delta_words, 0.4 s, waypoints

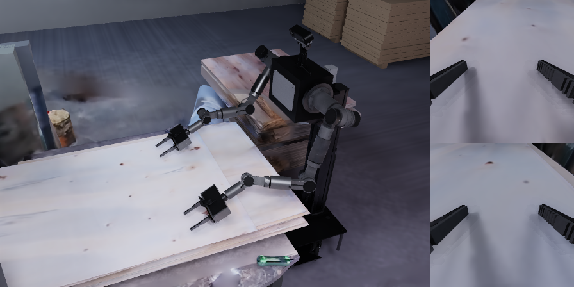R -304 1204 1695, -84 45 -31, -35 0 94, 92. L -111 1204 1171, -83 46 -31, -35 0 94, 92. Base. Camera 1328, 0 56 83, 100 0 0

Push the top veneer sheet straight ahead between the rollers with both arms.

R left 20 near 7 close 1 L left 21 near 8 tipaway 0 open 1 B500500500
